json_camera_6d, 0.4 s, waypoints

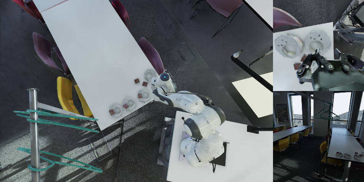R 204 -8 1427, 0 26 96, 37 90 -25, 65. Camera 1442, 0 -26 -97
{"arm": {"position": [0.204, -0.008, 1.427], "rotation": [0.930, -0.356, 0.094, 0.369, 0.896, -0.246], "gripper": 0.065}}

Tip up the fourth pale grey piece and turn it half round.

{"arm": {"position": [0.208, -0.004, 1.425], "rotation": [0.922, -0.375, 0.099, 0.388, 0.889, -0.243], "gripper": 0.066}}
